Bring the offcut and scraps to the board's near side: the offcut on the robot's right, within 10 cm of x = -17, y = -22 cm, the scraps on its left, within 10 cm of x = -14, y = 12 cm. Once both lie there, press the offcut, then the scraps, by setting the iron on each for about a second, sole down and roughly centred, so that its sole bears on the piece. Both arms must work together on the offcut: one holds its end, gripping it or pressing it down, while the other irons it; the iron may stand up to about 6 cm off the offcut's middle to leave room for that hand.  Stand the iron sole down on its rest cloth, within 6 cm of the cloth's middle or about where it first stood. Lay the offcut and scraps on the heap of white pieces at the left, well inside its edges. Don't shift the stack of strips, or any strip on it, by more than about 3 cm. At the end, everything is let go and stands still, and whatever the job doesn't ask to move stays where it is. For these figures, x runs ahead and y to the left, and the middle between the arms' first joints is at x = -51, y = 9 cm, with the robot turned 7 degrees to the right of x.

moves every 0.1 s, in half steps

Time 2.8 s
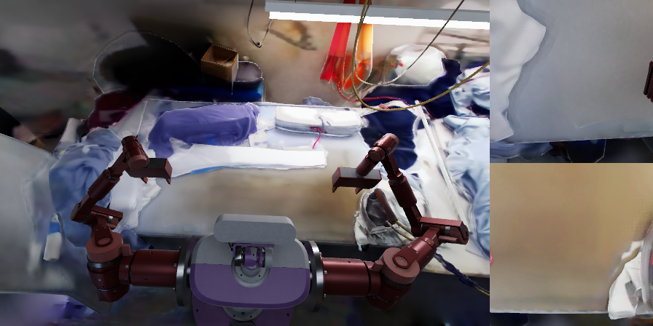C561 R615768363500600500600500494092e671741314 L414764371504600502600496495092e357748329

R493500511501498502500e496502506
R473494548506494506500e479506525
R446490587513488512500e459510547
R423488621517482517500e438514563
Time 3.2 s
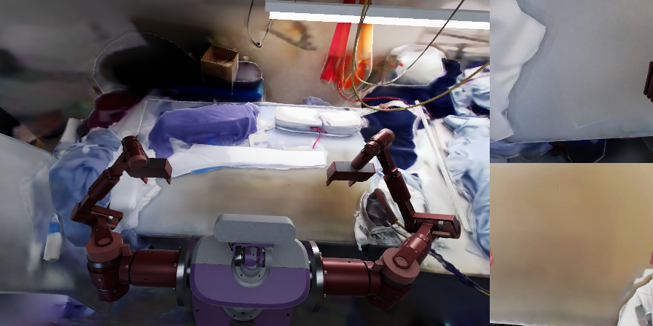C561 R607768375494600505600506501092e665742320 L414764371504600502600496495092e357748329

R402486646520476520500e419516576
R383486659522472520500e401514585
R370490664523470515500e383510587
R358496662523468511500e370506583
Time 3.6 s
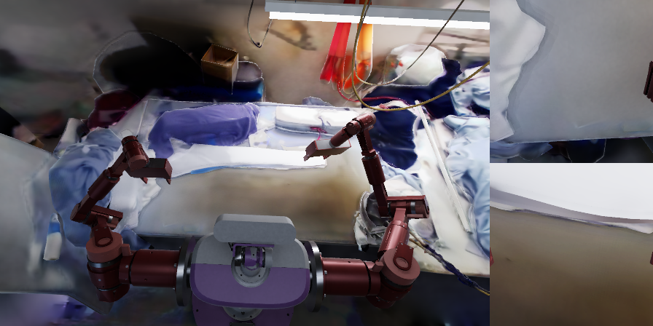C561 R583767408480596517596516525092e644745336 L414764371504600502600496495092e357748329

R352502649524466506500e363500573
R349510631522466503500e359496562
R351520607518466498500e360490548
R360526582516466492500e367486537
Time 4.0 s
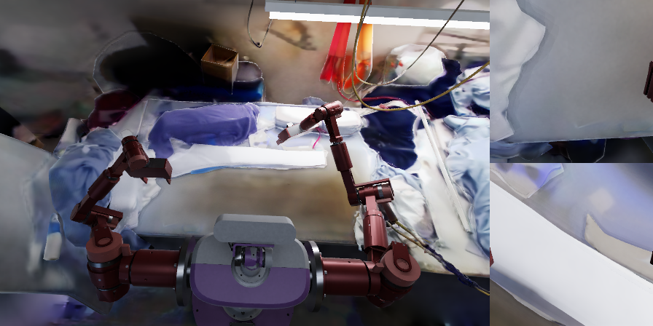C561 R553772434474593525586510550092e617744348 L414764371504600502600496495092e357748329

R373526561514468491500e381484524
R392524541512472491500e401484514
R420518525507478491500e426488507
R451510511504488494500e455490504
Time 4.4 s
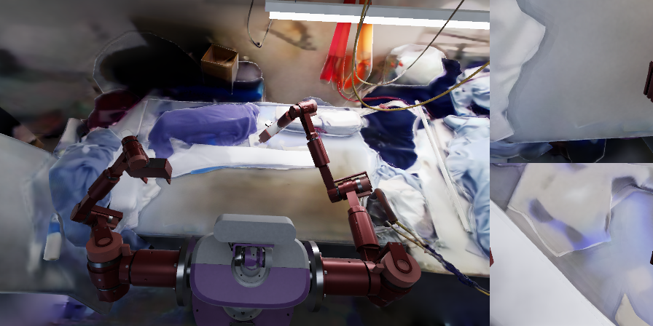C561 R533777442475593527575501566092e598742351 L414764371504600502600496495092e357748329

R479500506e484496502
R495496504
R499496503
R497496503
R497496503
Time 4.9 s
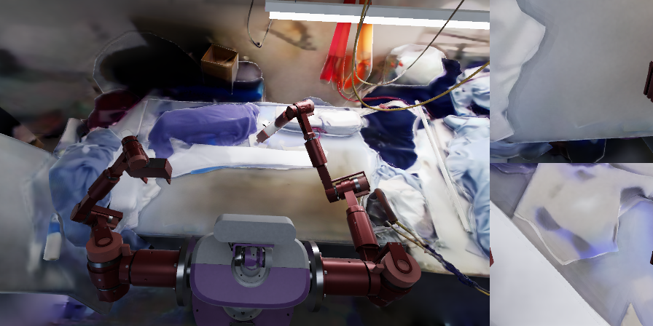C561 R532777442475593527575500566092e596742351 L414764371504600502600496495092e357748329

hold
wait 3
R494530513e492504496
R487590534500506500500e476510492
R487604534500508500500e473512491
